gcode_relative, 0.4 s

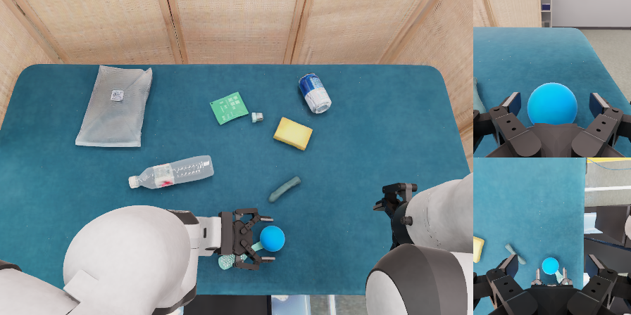R 334 -249 312, 3 1 -100, -100 -1 -3, 85. L 343 -87 50, 6 -94 -35, -100 -7 1, 85. Camera 254 -3 847, 35 2 -93, 7 -100 1

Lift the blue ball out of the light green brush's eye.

T2 G91 G1 X-0.1 Y0.4 Z0.3 A-0.2 B-0.4 C0.2 S85.0
